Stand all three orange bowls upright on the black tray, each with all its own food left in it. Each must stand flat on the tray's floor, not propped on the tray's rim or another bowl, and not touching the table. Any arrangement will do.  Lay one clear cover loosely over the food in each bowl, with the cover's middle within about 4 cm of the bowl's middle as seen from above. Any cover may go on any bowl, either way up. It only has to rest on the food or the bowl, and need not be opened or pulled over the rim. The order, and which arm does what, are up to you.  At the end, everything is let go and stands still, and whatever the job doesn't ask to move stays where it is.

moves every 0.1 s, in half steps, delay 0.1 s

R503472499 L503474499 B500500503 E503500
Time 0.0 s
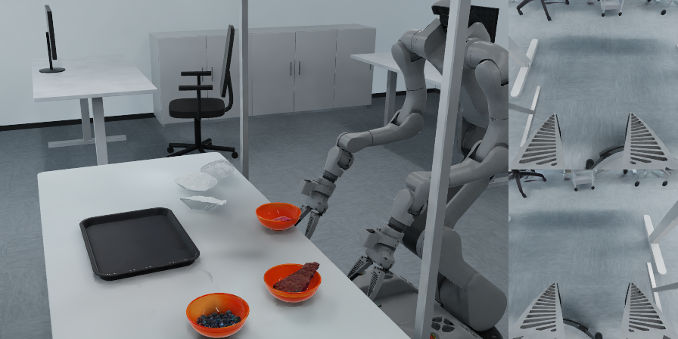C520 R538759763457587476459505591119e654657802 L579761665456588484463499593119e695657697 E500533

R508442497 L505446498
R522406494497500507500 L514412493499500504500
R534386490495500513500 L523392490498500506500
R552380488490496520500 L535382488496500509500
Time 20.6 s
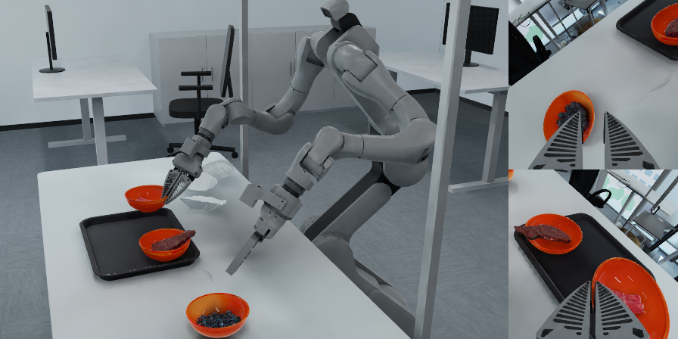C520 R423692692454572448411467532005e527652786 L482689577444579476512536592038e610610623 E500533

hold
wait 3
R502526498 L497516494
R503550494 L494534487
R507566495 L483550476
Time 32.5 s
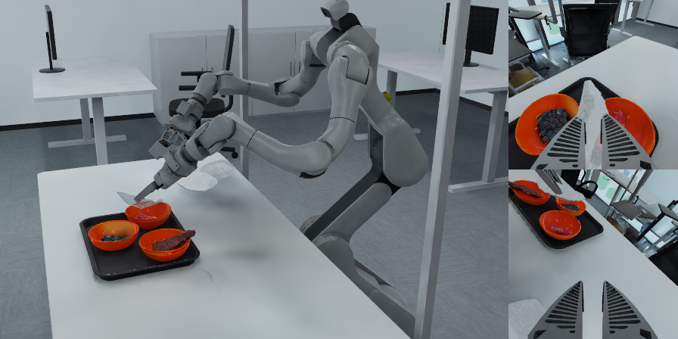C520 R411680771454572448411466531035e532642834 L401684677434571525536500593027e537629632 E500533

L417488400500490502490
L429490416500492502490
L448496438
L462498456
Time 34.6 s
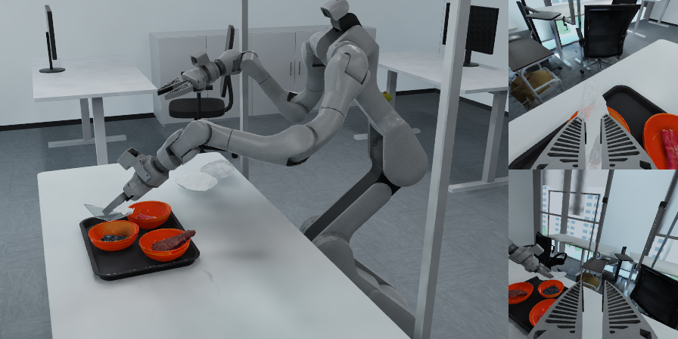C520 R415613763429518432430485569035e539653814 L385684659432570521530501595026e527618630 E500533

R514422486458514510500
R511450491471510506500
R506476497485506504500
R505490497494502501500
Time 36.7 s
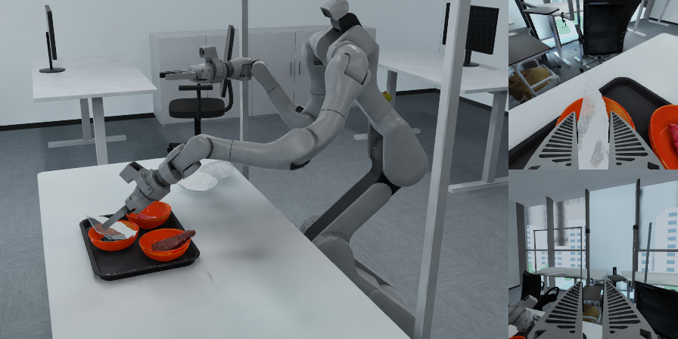C520 R417602761423500436436498577035e544657797 L385695660432570521530501595057e528621632 E500533

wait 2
L504472499
L508446499
L521420509
L530404520
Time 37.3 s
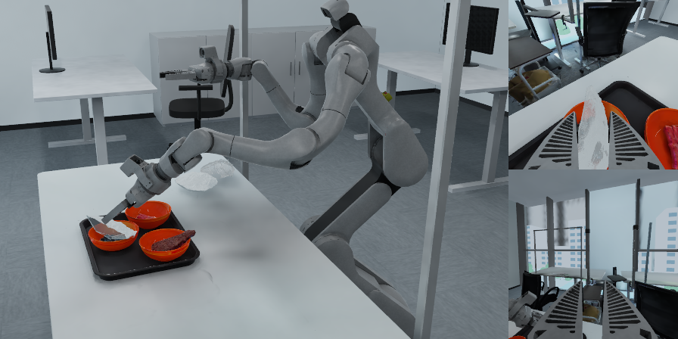C520 R417602761423500436436498577035e544657797 L387685660431569521530501595057e529622630 E500533

L550432561
L565468598500504498500
L578500626503514496500
L574506625502518498500
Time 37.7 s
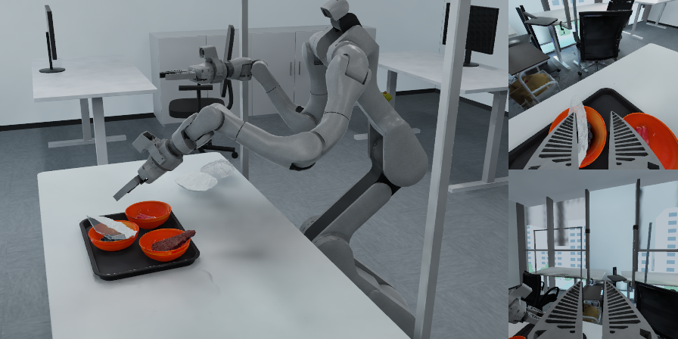C520 R417602761423500436436498577035e544657797 L397675675432569523533501594057e534625631 E500533

L572512621500520498505
L570514621500522498505e514512504
L570516621500524498508e510504499
L564512610500522500506
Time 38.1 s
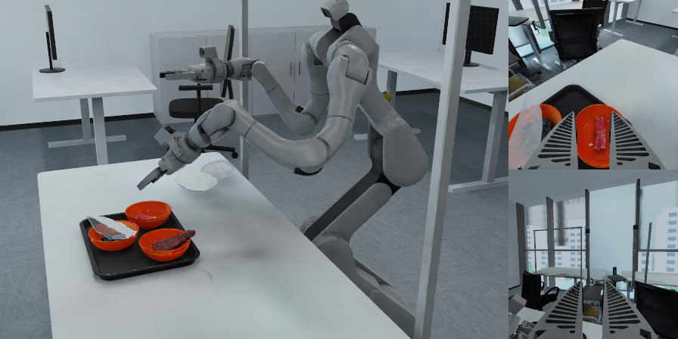C520 R417602761423500436436498577035e544657797 L411677700437570533547501588063e536630633 E500533

L565514614500522500508
L566516620502524500506
L564516620502524500508e489500507
L561516615500522500506e481496507
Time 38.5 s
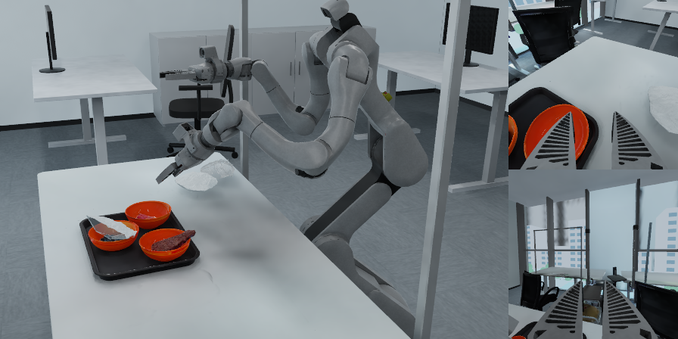C520 R417602761423500436436498577035e544657797 L425681724443570544561500579071e536632635 E500533

L556512611500522500509
L553510614500522500507
L551510616502522502507
L549510616502520502500
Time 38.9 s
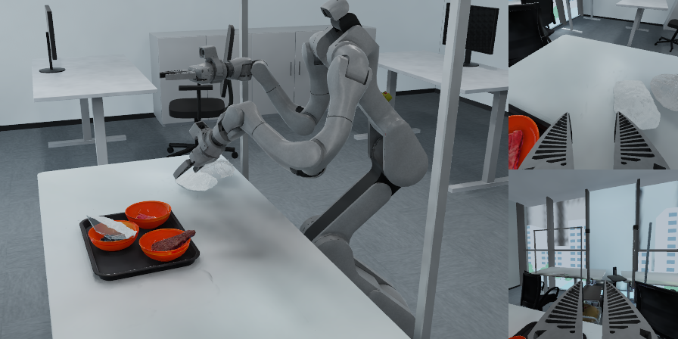C520 R417602761423500436436498577035e544657797 L437685747451571552573500568081e532633640 E500533

L542510605502516502500
L534510593500512502500e467502538
L521508567500506500500e472498526
L508500545
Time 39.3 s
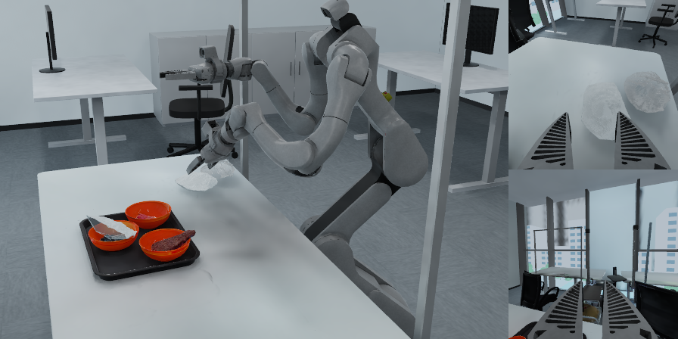C520 R417602761423500436436498577035e544657797 L445688765456570556579501562082e527635646 E500533

L503498525
L505500511
hold
hold
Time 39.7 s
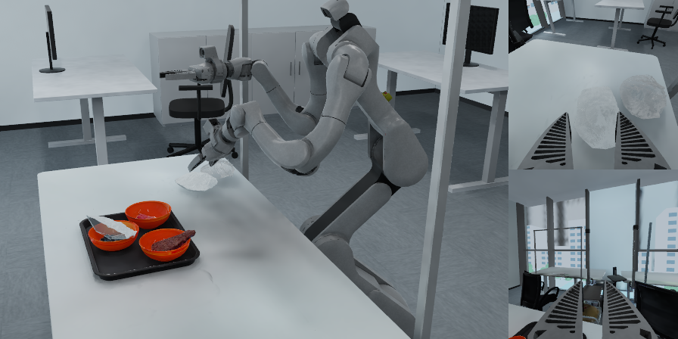C520 R417602761423500436436498577035e544657797 L445688768456570556579501562082e525635650 E500533

hold
L496520514
L489538525500498500500
L473552537
L466564544500496502500
L466558542
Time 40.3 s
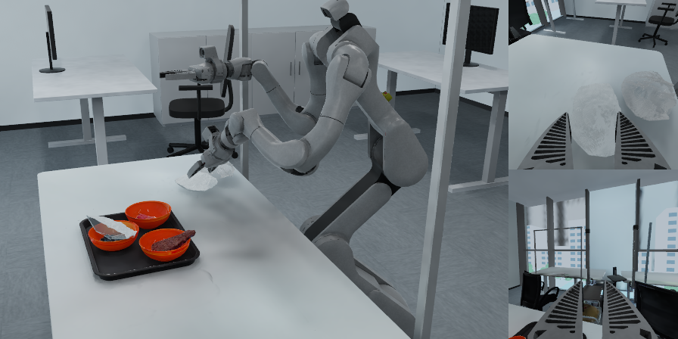C520 R417602761423500436436498577035e544657797 L442700774455570555578501563082e524636654 E500533

L471546538
L476530527
L481520520
L486508510502500500460
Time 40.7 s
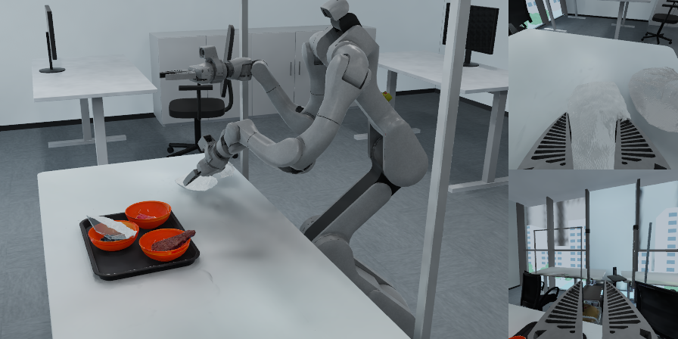C520 R417602761423500436436498577035e544657797 L438708780454570555577501563082e521637660 E500533

L493498505502500500460
L496496501500500502460
L496496499500500502460
L496496499500500500460
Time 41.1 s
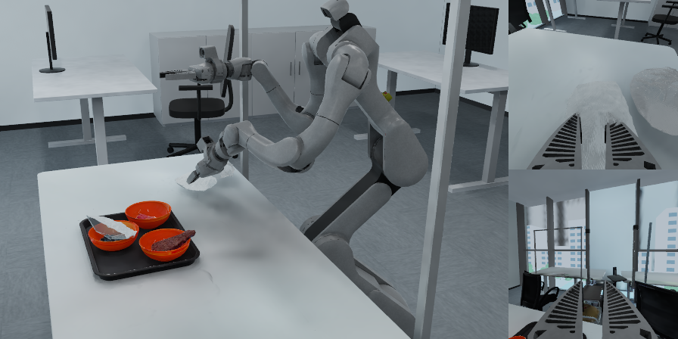C520 R417602761423500436436498577035e544657797 L437708780455570555577500563043e521637661 E500533

L498498500500500500460
L497480495
L495462491
L488440470
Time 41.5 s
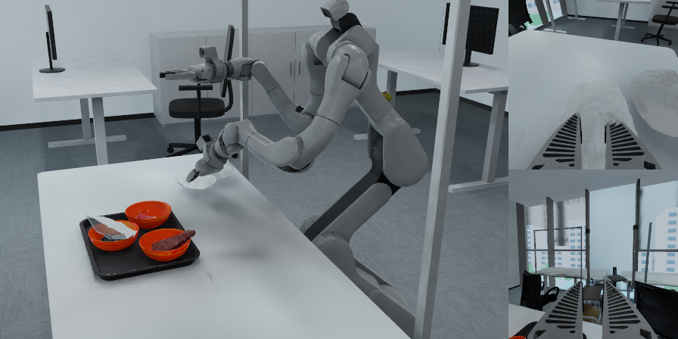C520 R417602761423500436436498577035e544657797 L436704780454570555577500563043e520636659 E500533

L481428449
L469428417
L463434398
L455448383498502500490
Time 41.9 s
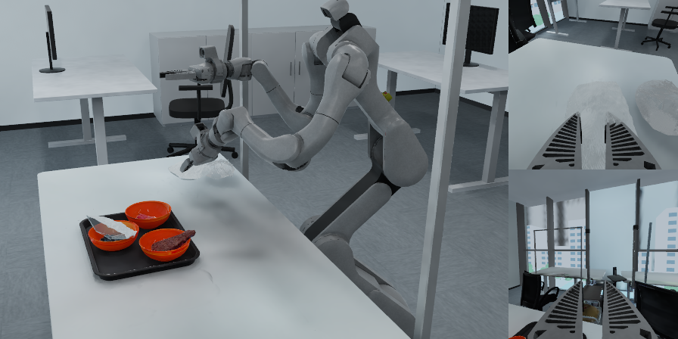C520 R417602761423500436436498577035e544657797 L431690765454569556577500563043e519630650 E500533

L454458379
L449466372498502502490
L449470372
L444476365
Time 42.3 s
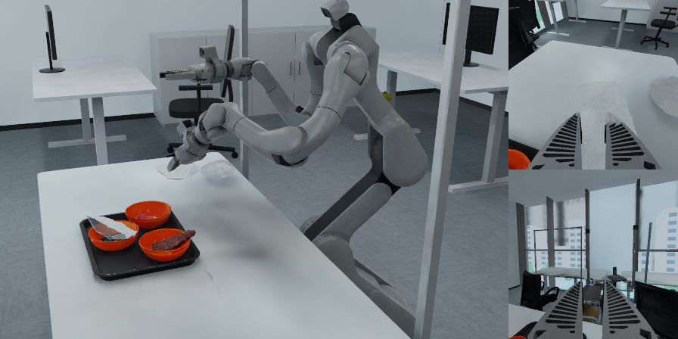C520 R417602761423500436436498577035e544657797 L422683743456570557579500561043e520619636 E500533

L442478363498500502490
L442484365
L443490367500500500490
L451498384
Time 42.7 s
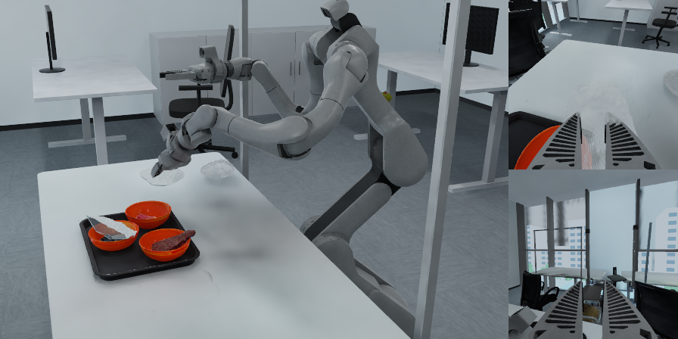C520 R417602761423500436436498577035e544657797 L412680718457570557580500560042e522609627 E500533

L455500397
L469504429
L477506448e500500502
L489504476e500506502
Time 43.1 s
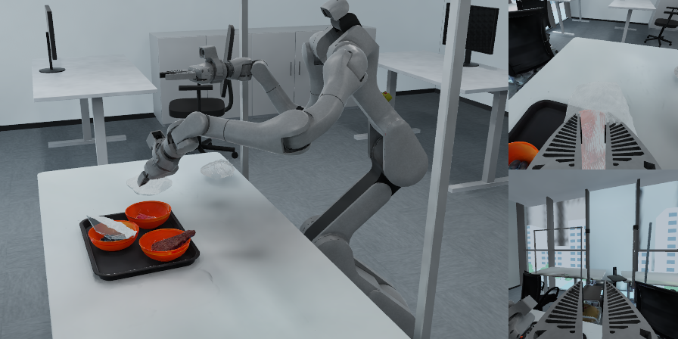C520 R417602761423500436436498577035e544657797 L405680702456570557579501561042e522605625 E500533

L499506496
L504504503
hold
hold
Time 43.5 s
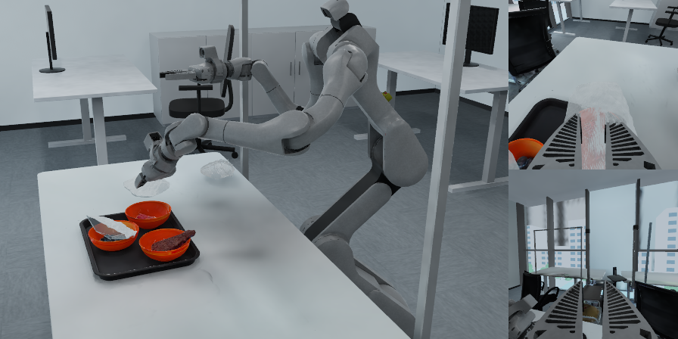C520 R417602761423500436436498577035e544657797 L405681701456570557579500561042e523606625 E500533

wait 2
L505516495
L511532491
L509544491
L505546493
L501536496
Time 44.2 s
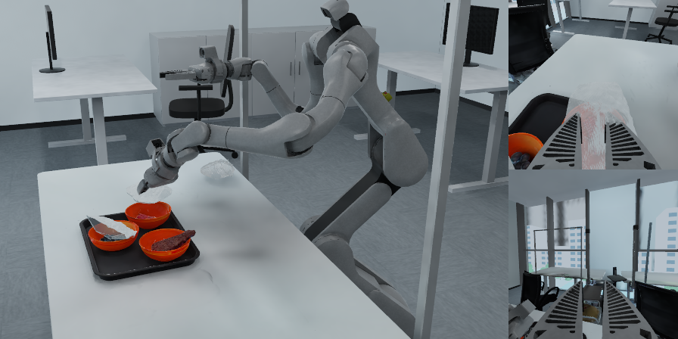C520 R417602761423500436436498577035e544657797 L407688700457570557580500561042e523607626 E500533

L500526500
L500514500500502502528
L500506500500500502528
L500500500500500500526
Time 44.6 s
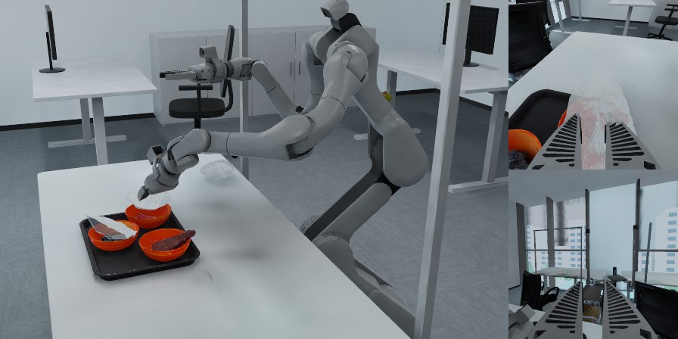C520 R417602761423500436436498577035e544657797 L407692700456569557580501560064e523609627 E500533

L500500498500500500505
L498500498
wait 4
L503468496
L505438493
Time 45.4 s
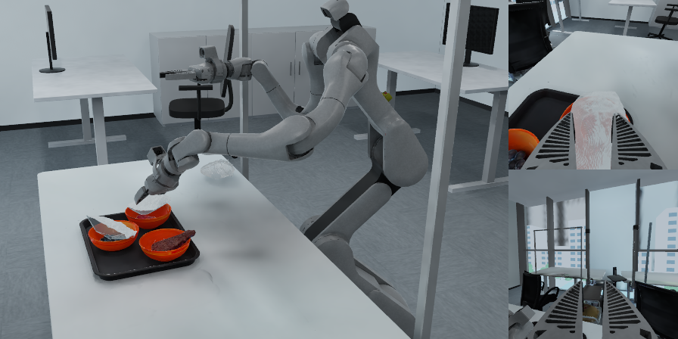C520 R417602761423500436436498577035e544657797 L407690700456570557580501560068e524607625 E500533

L511402493
L518386498
L540422550498502498500
L559466597498506498500
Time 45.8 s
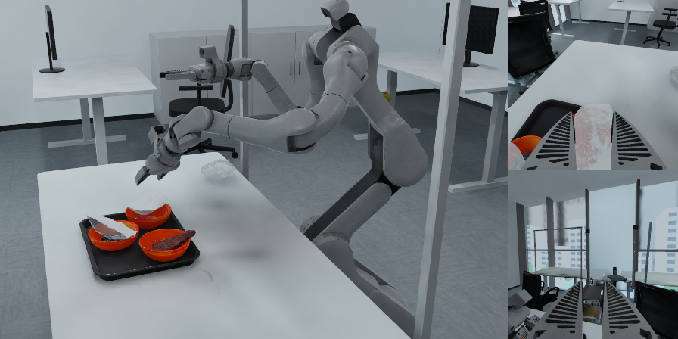C520 R417602761423500436436498577035e544657797 L410671702456570557580501560068e526604622 E500533

L573498627500514498500
L573510629500520498500e489540525
L573518631500524498508e479542533
L571520633502524498508
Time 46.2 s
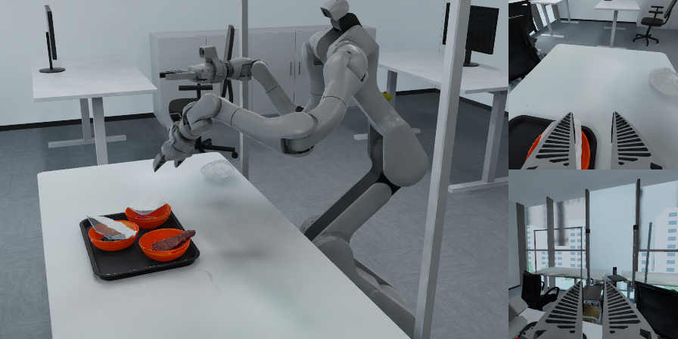C520 R417602761423500436436498577035e544657797 L423672726463570561586501550071e524608626 E500533

L569522633502526498510
L563520630500526500507
L561514629502526502510
L561512631502526502507
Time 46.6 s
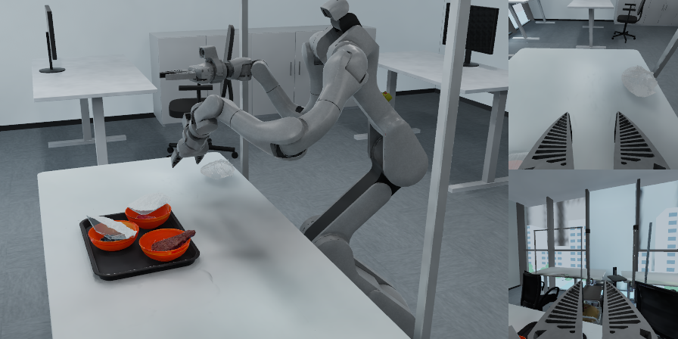C520 R417602761423500436436498577035e544657797 L437677752475570567594500534082e517613635 E500533

L561516631502526500510
L557514631502526500507
L555514631502524500508
L555514631502522502506
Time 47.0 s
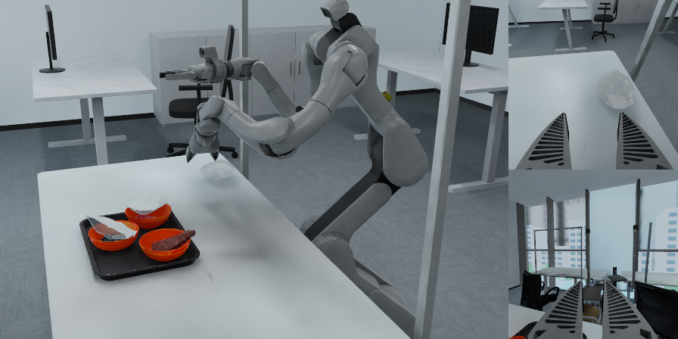C520 R417602761423500436436498577035e544657797 L449683777488570570598500517092e509616648 E500533

L550514620502518502500
L544514609502516500500
L529510581500510500500
L520504557e495516548
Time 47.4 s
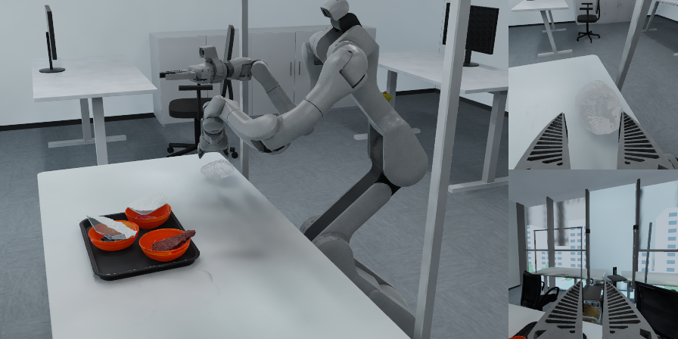C520 R417602761423500436436498577035e544657797 L458686798495570571600500506095e504618661 E500533

L510500530e503514525
L513504512
L504502501
hold
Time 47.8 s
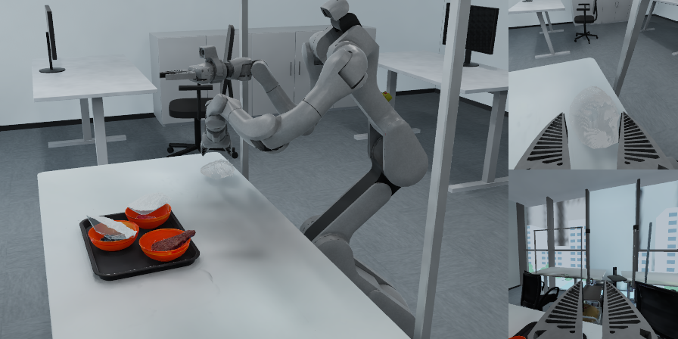C520 R417602761423500436436498577035e544657797 L459686802495570571600501506095e504620666 E500533

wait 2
L502520514
L500536530502498500500
L499556550
L500570563500496500500
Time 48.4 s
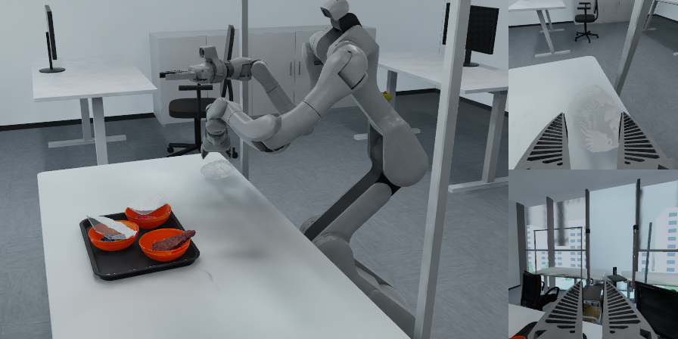C520 R417602761423500436436498577035e544657797 L459693806494570571600501507095e504621671 E500533

L498562560
L499548552
L499534538
L500524528
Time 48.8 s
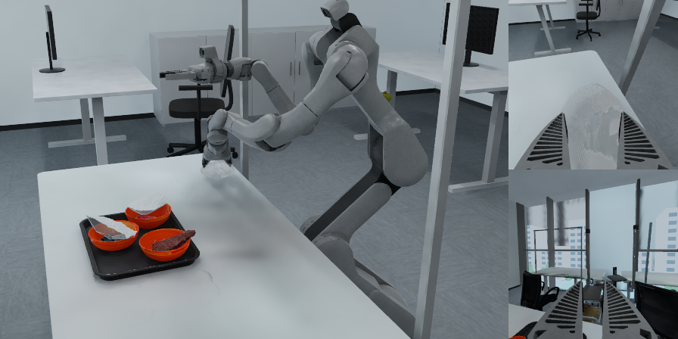C520 R417602761423500436436498577035e544657797 L458705816494570571600500509095e505624682 E500533

L498510514502500500460
L499502506502500500460
L500498502500502500460
L498498502500500502460
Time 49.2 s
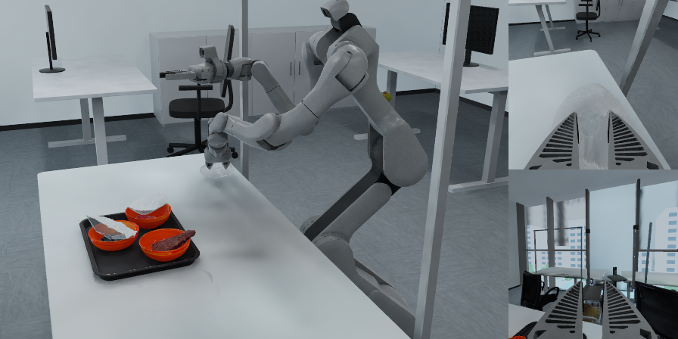C520 R417602761423500436436498577035e544657797 L459706817494570571600500508054e505624684 E500533

L498498502500500502460
L500500500500500500460
L497482492
L498462488
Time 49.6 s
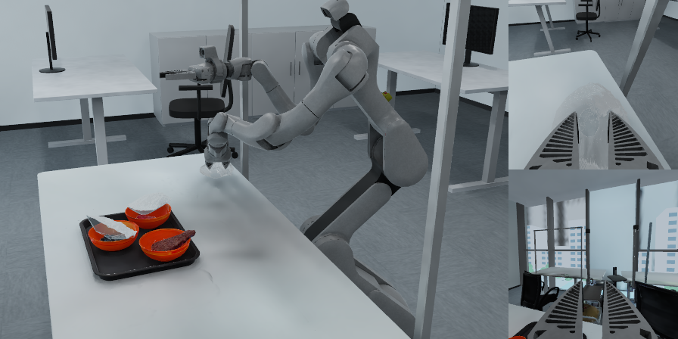C520 R417602761423500436436498577035e544657797 L458705817494570571600500508054e505623683 E500533

L493434465
L490418442
L480418408500490502490
L479426386500482502490e526514397
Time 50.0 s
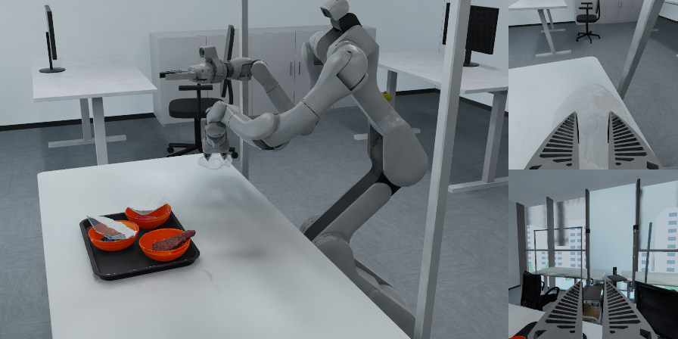C520 R417602761423500436436498577035e544657797 L456689807492569572599501511054e505622671 E500533

L483444371498476500490
L486460367498474498490
L486470363498472498490
L487474361498470498490
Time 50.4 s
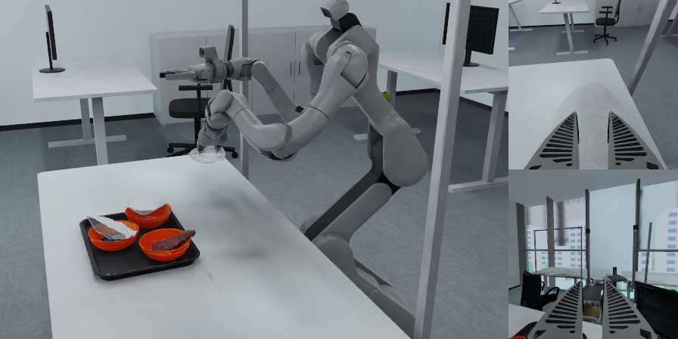C520 R417602761423500436436498577035e544657797 L450677781478569569596502529054e514625653 E500533

L491482361498470498490
L490486363498470498490
L492492364499470496490
L492494364499468496490
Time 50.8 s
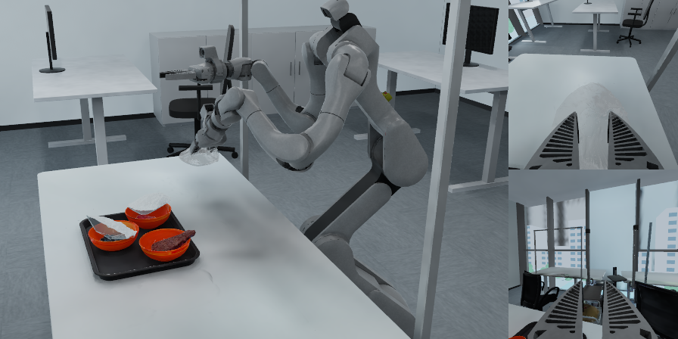C520 R417602761423500436436498577035e544657797 L445671753463569562587502550054e528629639 E500533

L492498364499468496490
L494500368501470496490e577498452
L492502368500468498490e575492454
L485502361498466500490
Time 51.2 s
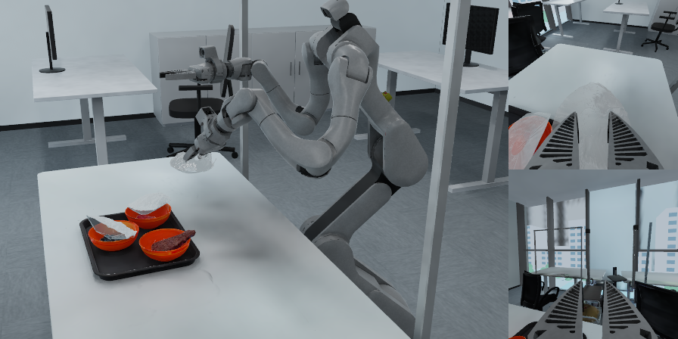C520 R417602761423500436436498577035e544657797 L440668724450569552572501569054e543630630 E500533

L488506365498468498490
L492508370499470496490
L492510370501468496490
L486512365501468496490
